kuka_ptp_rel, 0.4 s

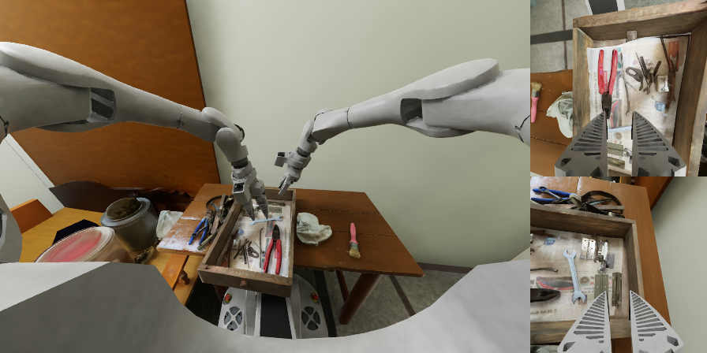R joints 20 -26 -123 -74 60 -29 40, 401 -53 121, 21 32 -93, 98 -13 18, 40. L joints -26 36 124 -94 7 -42 -45, 215 49 125, -2 -24 -97, 11 96 -24, 48. Base. Camera -239 22 582, 86 1 -51, 0 -100 -1

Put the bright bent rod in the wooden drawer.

END
